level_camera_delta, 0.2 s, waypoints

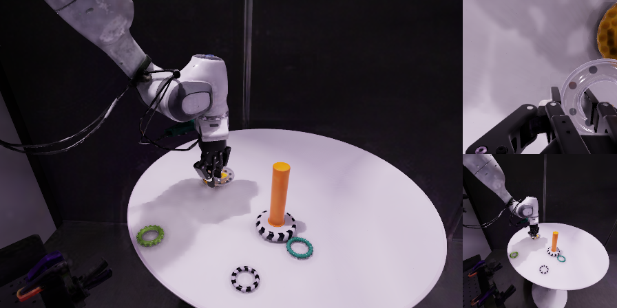R -51 457 667, 0 100 2, 58 -2 81, 24. Camera 525, 0 48 87, 100 0 0

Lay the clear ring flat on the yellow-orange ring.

R491494532497501500484
